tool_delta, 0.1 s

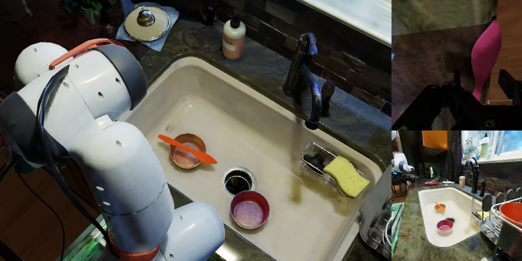R -437 1077 653, -31 89 34, -72 2 -70, 55. Camera 1098, 0 87 50, 100 0 0

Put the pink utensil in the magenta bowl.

R498503504500500502499
